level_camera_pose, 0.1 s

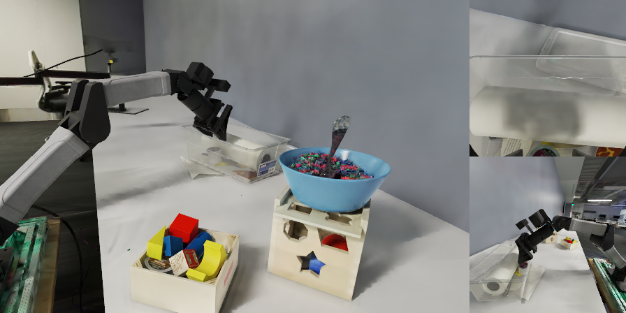R -46 260 940, 55 61 57, 72 0 -70, 62. Camera 361, 2 32 95, 100 -5 0
R488565485555561557572500430062

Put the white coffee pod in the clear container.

R487554483557555560572501431063
